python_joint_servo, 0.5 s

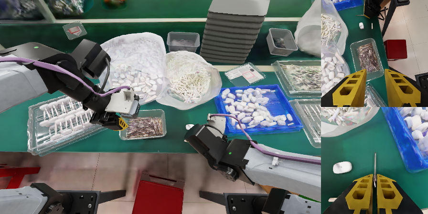R joints 50 84 28 -13 34 54, 232 -175 15, 62 -14 -78, -18 -98 3, 4. L joints -25 89 72 -65 30 73, 235 107 155, -11 -51 -85, -98 18 1, 34. Camera 61 -5 546, 48 2 -88, 1 -100 -2
right.servo_j([0.880, 1.474, 0.487, -0.232, 0.596, 0.942])
right.gripper.move(0.004)
left.servo_j([-0.438, 1.558, 1.255, -1.128, 0.532, 1.273])
left.gripper.move(0.034)

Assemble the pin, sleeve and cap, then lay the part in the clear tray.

right.servo_j([0.741, 1.071, 0.500, -0.473, 0.403, 0.694])
right.gripper.move(0.000)
left.servo_j([-0.625, 1.618, 1.211, -0.913, 0.493, 1.045])
left.gripper.move(0.033)
